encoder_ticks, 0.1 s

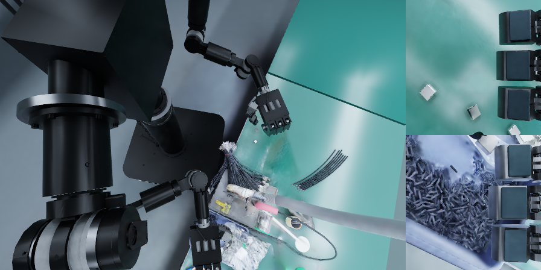R joints 91 -79 -109 -73 112 -105 -73, 337 -474 34, 2 21 -98, 37 91 20, 12, tips -110 -70 127, -92 -90 116, -66 -104 114, -44 -123 109. L joints -85 -93 -109 80 -81 -57 -67, 463 58 68, 0 12 -99, 92 -38 -5, 23, tips -112 69 128, -96 96 125, -73 116 125, -50 133 117. Torso joints 42. Base. Camera 253 -321 920, -6 31 -95, 98 19 0
3086,1146,813,1218,3322,857,1219,12,-110,-70,127,-92,-90,116,-66,-104,114,-44,-123,109,1083,988,807,2963,1130,1400,1291,23,-112,69,128,-96,96,125,-73,116,125,-50,133,117,42,0,0,2048

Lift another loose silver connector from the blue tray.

2999,1198,825,1140,3341,876,1225,11,-110,-70,127,-92,-89,116,-66,-104,114,-44,-123,110,1083,988,807,2963,1130,1400,1291,22,-112,69,128,-95,96,125,-73,116,125,-50,133,117,42,0,0,2048
